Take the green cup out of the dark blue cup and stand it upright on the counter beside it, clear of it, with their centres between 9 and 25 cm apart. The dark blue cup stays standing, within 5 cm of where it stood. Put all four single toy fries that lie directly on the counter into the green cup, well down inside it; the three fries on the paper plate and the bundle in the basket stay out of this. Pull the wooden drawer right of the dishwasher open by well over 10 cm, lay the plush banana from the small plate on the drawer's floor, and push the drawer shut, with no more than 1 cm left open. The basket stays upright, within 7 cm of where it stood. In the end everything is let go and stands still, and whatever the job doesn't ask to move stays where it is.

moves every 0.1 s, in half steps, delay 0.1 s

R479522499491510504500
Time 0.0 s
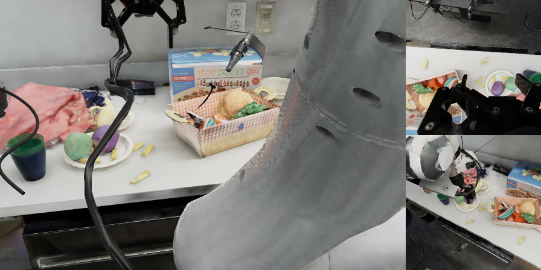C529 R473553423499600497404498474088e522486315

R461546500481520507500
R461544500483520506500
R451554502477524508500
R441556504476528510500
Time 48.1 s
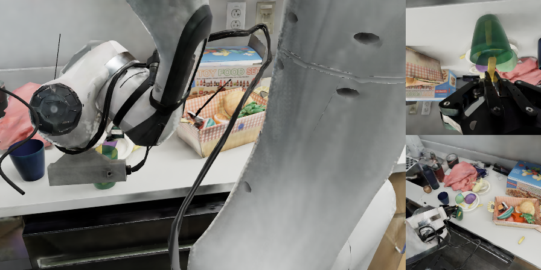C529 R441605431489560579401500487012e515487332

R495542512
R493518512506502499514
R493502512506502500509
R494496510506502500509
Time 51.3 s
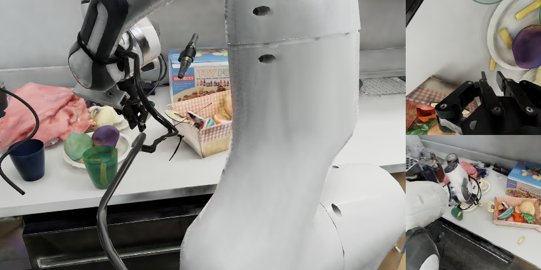C529 R458615463511597522414498551026e505497357

R495512538484506508500
R496506532485506508500
R499502529485506508500
R501502529487504507500
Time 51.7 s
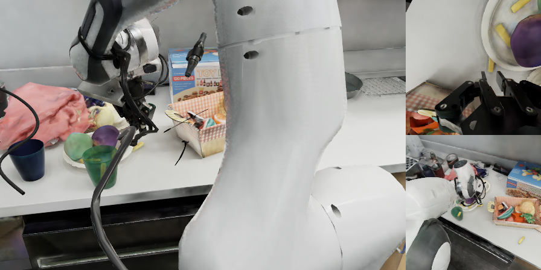C529 R457619467509599513417500556026e503502364

R501502529490504509500
R500504527490504509500
R502502526490504509500
R502500524489502507500
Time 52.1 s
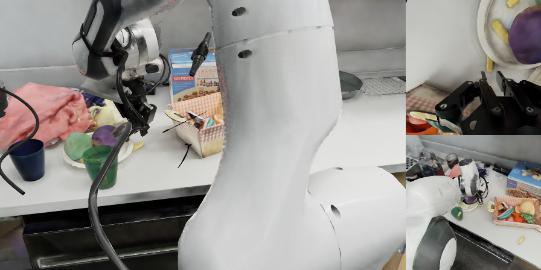C529 R457621469508599509419501558026e503504367

R501494520493500506500
R500490516495498505500
R499488513497498505500
R500486510
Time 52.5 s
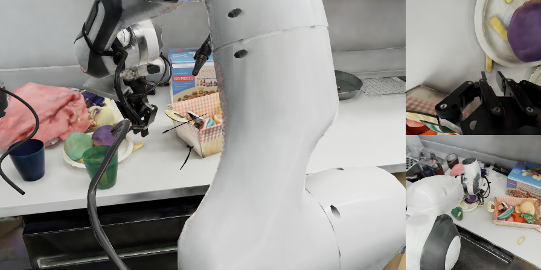C529 R457623471507600506420502559026e502506369

R500486510
R502488510
R503492505
R502496501
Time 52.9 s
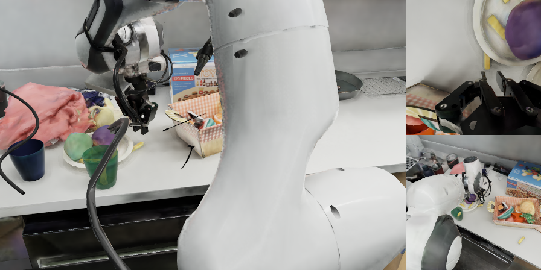C529 R457621472505600505419501559026e503506370

hold
hold
hold
hold
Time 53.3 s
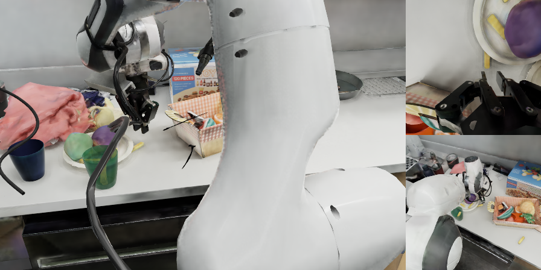C529 R457621472505600505419501558026e503506370

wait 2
R501526496502502500500
R500550492
R500556492
R497556497
R497542503507504502500
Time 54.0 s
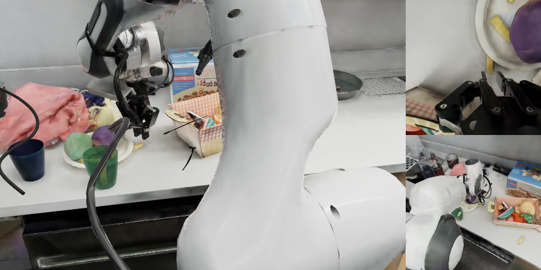C529 R458627470505600503419503558026e502508371

R497530505507504502500
R497524505507504502500
R499520504506504500500
R501518504506504500500
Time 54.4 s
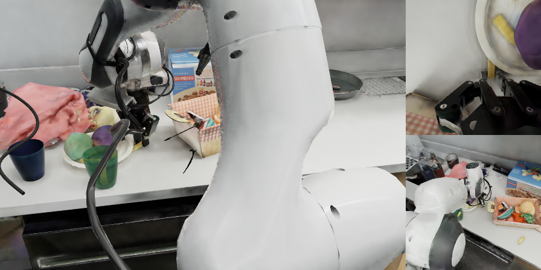C529 R457630470505600503419502558026e502509373

R500514502506504500500
R501510504506504500474
R501510504506504500474
R500510502506504500477
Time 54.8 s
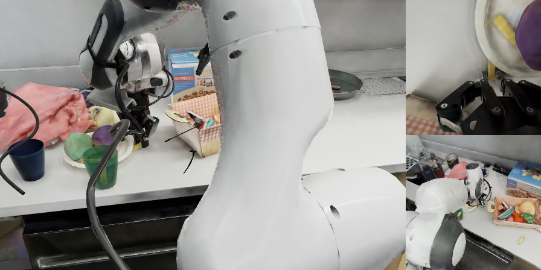C529 R457631470505600503419502558013e502509373

R500510502506504500487
R500510502506504500489
R502510501506504500489
R504510499504502499489
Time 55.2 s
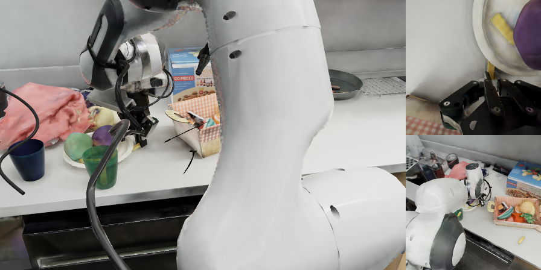C529 R457631471504600504419501559011e502509373

R503510497
R505510497
R505510497
R505510497
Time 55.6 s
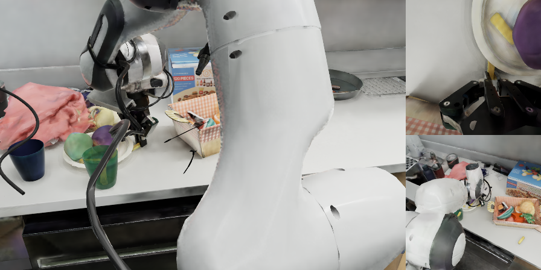C529 R457631471504600505420500560011e502509373

R518506491504496493490
R530500488507494486490
R539496484508490482490
R547492480507490480490
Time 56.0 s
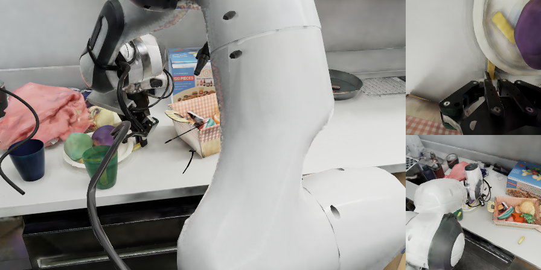C529 R458631471506600507419501558011e501509372

R540486480508494484490
R532480482509496487490
R517456487515500492490
R504432491520504497490
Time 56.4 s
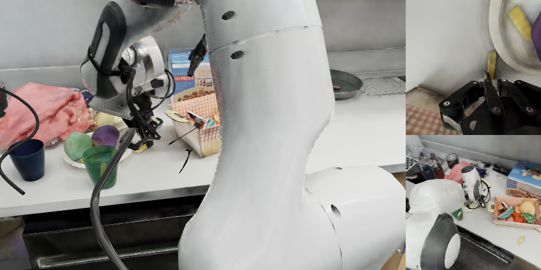C529 R462631470513599511417505556011e501506369

R500434492516504498490
R502446491512502499490
R506462490508500498490
R509476494
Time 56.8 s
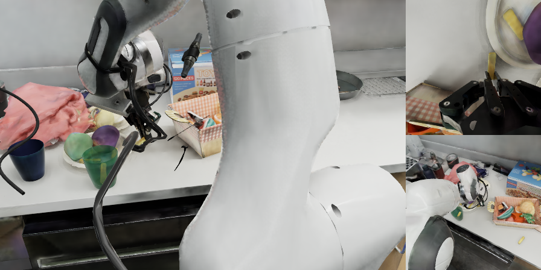C529 R461625469513598516418501557011e502503366

R507484496
R506484499
R504484499
R501486498
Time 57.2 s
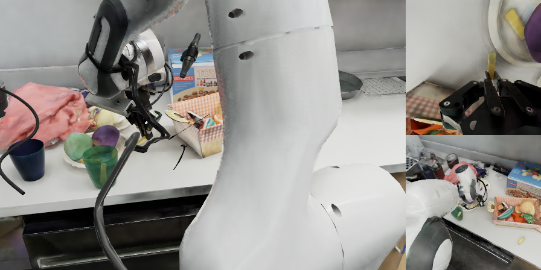C529 R462624469514597518418501557011e502502365

R501490498
R501496498
hold
hold
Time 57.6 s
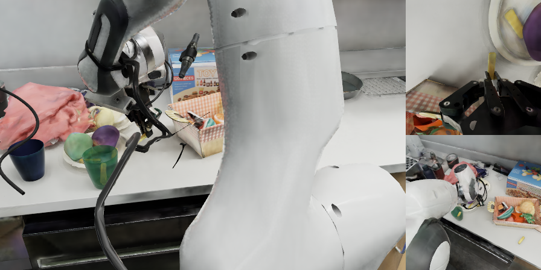C529 R462622469514597519418501557011e502501363

R500504502
R499502502
R499502502
R499502502
R499502502
R499502502
R499502502
R502482491510494500490
R505462478521488501490
R509440461531482500490
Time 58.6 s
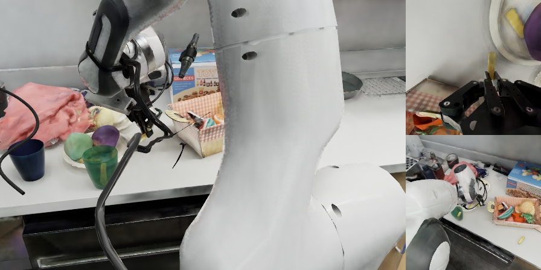C529 R462622469514597521417500556011e503501362

R514424441537478501490
R515416428540476502490
R517414421540476502490
R513422419538476503490
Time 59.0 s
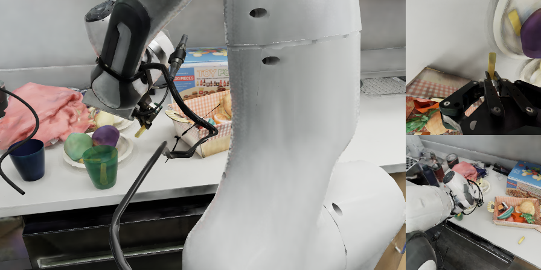C529 R463613466512590542411491545011e507495353

R507428420538476503490
R493436421537476501490
R483442422536478497490
R466452420532478490490
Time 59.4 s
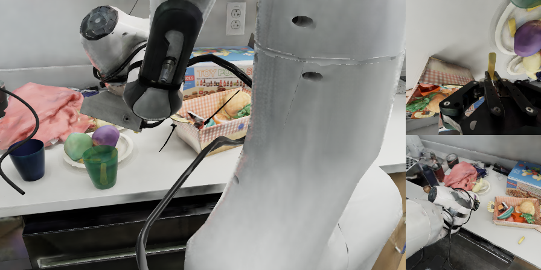C529 R462603456506579561406484530011e515489341

R453458421531480484490
R465468441525488484490
R458474447524490482490
R459480452524490482490
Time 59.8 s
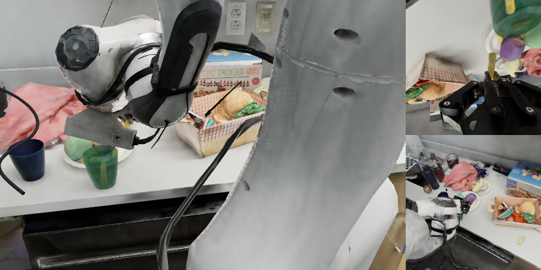C529 R455599445503570572403486517011e518487333

R458484455524490482490
R471488468519494487490
R477488475516496488490
R483486480514496488490
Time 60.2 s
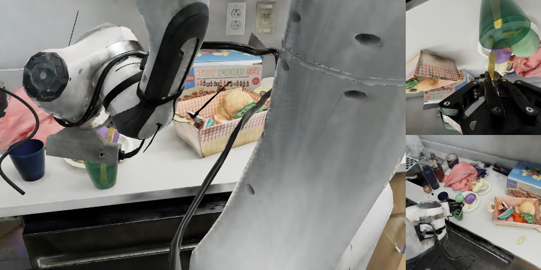C529 R448598438503562578401492511011e517486331

R483486482514496488490
R483488482514496490490
R486490485512498491490
R489492488510498491490
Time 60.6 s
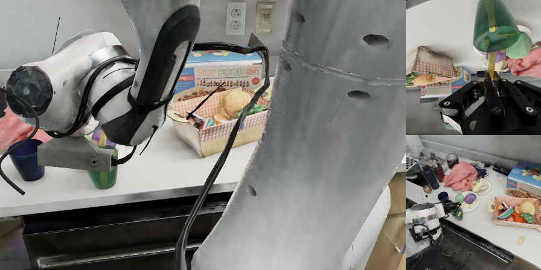C529 R444598435503558581400495507011e516486330

R489492490510498491490
R490494492511498493490
R489494490511498493490
R494496493507500494490
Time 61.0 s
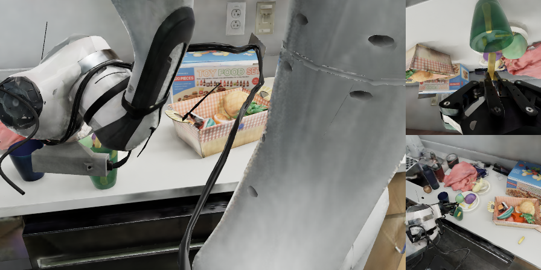C529 R442597433503555583400498505011e515486329

R497498497505500495490
R500498502505502495490
R503498503503502495490
R503498503
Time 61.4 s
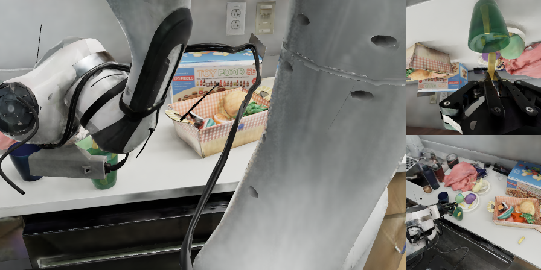C529 R441597432503554584400498504011e515486329

R503498503
hold
hold
hold
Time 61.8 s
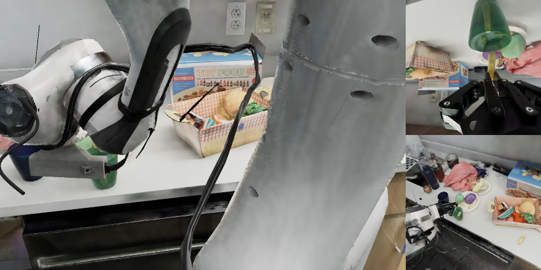C529 R441596432504553585400499505011e515486329

hold
hold
hold
hold
R499526502
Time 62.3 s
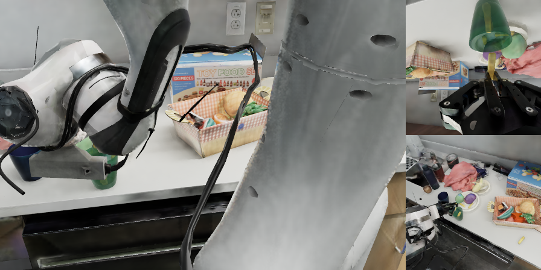C529 R441597432504553585400500505011e514487329

R497554503
R495580503
R493598504
R489578507
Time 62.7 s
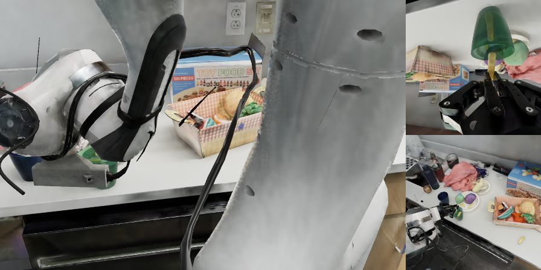C529 R442603432506554584400502505011e512487332

R488554509
R486524512503500505514
R488506511506500507509
R490498509506498507509
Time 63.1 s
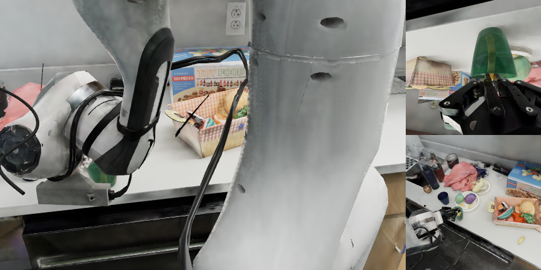C529 R442612432507554584400503506015e506489337

R493496506503498505500
R493496504503498505500
R495498503
R495498503
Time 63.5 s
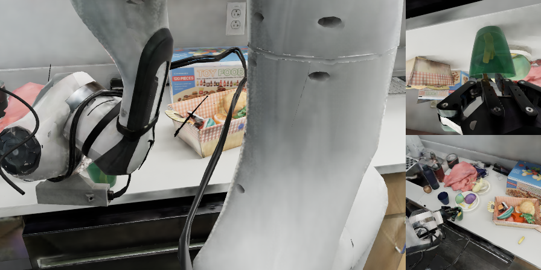C529 R441612432506553585400502506020e505490338

hold
hold
hold
R501476498497502505500
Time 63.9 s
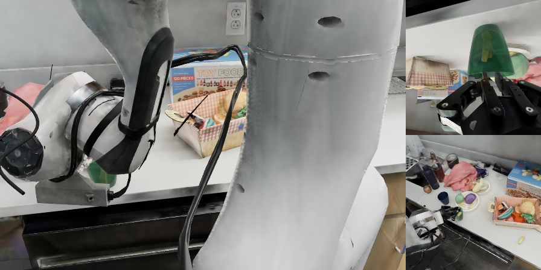C529 R441611433505552585400500505020e506490337

R503448495494504510500
R533442500484508504500
R561442503475512498500
R578450505471510493500
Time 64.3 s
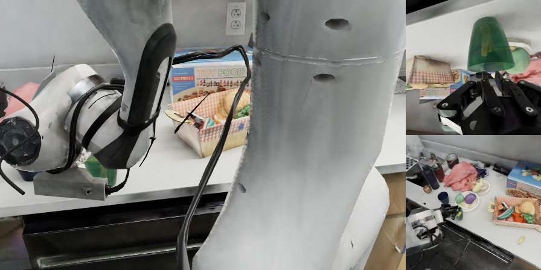C529 R442608434506554584400498509020e508489336

R592458506468510489500
R597466502468508487500
R598472498466508488500
R597472499466508488500
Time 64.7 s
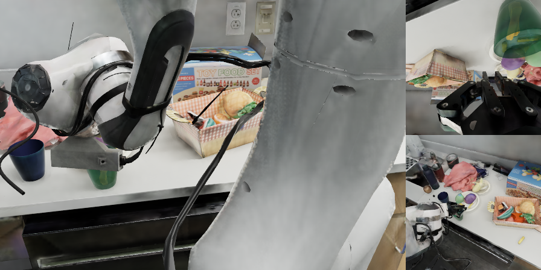C529 R455602438517564575402506517020e515487332

R595472499467508490500
R593472500467508490500
R593472501468508489500
R594472503468508489500
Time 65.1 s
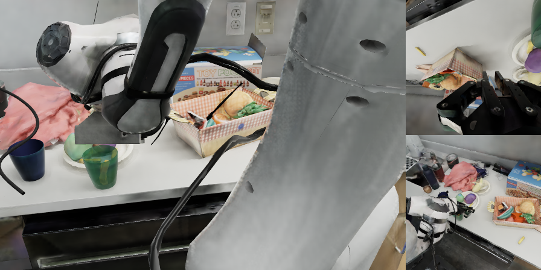C529 R469599441526573563404515522020e520486329

R592470504468510489500
R593470508468510487500
R591470510468510487500
R583474510468510487500
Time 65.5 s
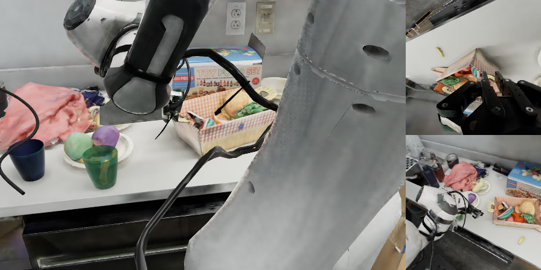C529 R484596443535579550407525526020e523486327

R583482512466510488500
R584488514464512488500
R572496515468510489500
R573506519468508496500
